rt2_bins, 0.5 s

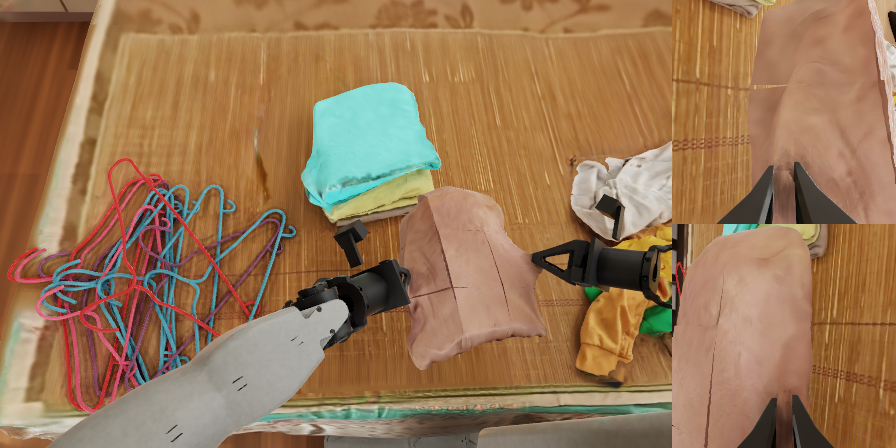R 379 -110 206, 42 66 -63, 3 -70 -71, 9. L 367 114 190, 42 -65 -64, 1 -70 72, 12. Base. Head 0 65. Camera 136 257 914, 41 -6 -91, -7 -100 3

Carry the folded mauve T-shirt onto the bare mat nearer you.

0 103 120 65 128 130 129 255 104 118 71 127 128 127 255 128 128 128 128 128
